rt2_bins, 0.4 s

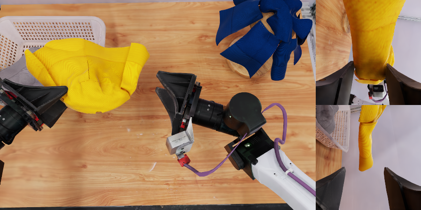R 358 -7 267, 33 95 -3, 21 -4 98, 62. L 334 205 284, 77 -60 -22, 18 -12 98, 48. Camera 149 1 823, 28 0 -96, -2 -100 0

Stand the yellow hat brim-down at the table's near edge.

0 128 128 129 128 127 128 70 128 128 128 128 127 127 234
